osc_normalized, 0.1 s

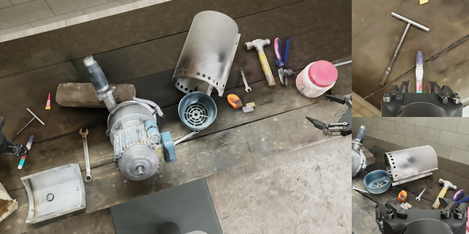R 304 -564 262, 71 40 -59, 51 -86 4, 89. L 489 394 40, 4 6 -100, -53 -84 -7, 39. Camera 186 -95 1073, 25 -7 -97, -29 -96 0

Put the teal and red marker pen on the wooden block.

[0.000, 0.000, 0.000, 0.000, 0.000, 0.000, -1.00, 0.002, 0.000, -0.019, 0.000, 0.003, -0.005, 0.14]
